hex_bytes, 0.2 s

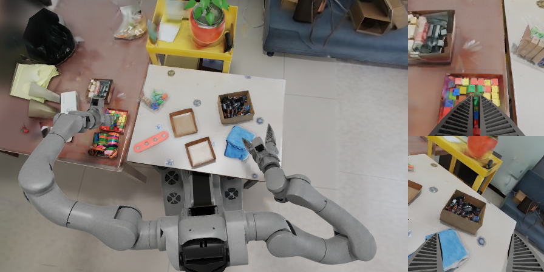R 223 1082 366, -7 61 79, 85 -38 36, 119. L -496 1243 514, 5 90 42, 99 0 -11, 8. Camera 1329, -1 95 31, 100 1 0

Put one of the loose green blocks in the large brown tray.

80080080080080080000F8558A680D7D680684DF6B
